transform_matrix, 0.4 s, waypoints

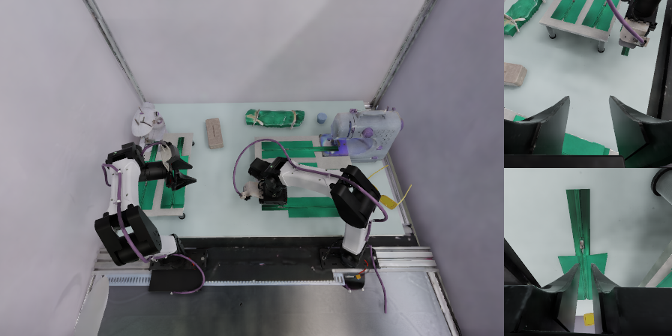R 207 -72 54, 2 3 -100, 100 0 2, 16. L 247 246 212, 33 -88 -35, -94 -35 1, 54. Camera -183 19 958, 51 2 -86, 0 -100 -2
right matrix: 0.002 1.000 0.021 0.207 1.000 -0.002 0.029 -0.072 0.029 0.021 -0.999 0.054; gripper: 0.016
left matrix: 0.130 -0.935 0.330 0.247 -0.322 -0.354 -0.878 0.246 0.938 0.008 -0.347 0.212; gripper: 0.054

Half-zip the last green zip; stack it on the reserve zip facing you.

right matrix: 0.004 1.000 -0.009 0.201 0.999 -0.004 0.036 -0.067 0.036 -0.009 -0.999 0.031
left matrix: 0.130 -0.936 0.327 0.247 -0.327 -0.352 -0.877 0.246 0.936 0.007 -0.352 0.213
